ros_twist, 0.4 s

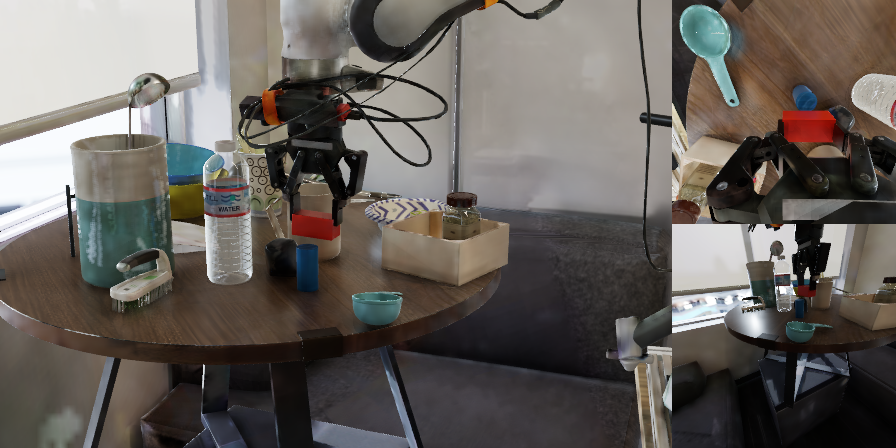R 552 163 97, 0 0 -100, 99 -17 0, 59. Camera 215 1449 461, 23 -94 -27, -97 -23 -1

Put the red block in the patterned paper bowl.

twist: {linear: {x: -0.041, y: -0.231, z: 0.104}, angular: {x: -0.01, y: -0.01, z: 0.72}}
gripper: {position: 0.019}
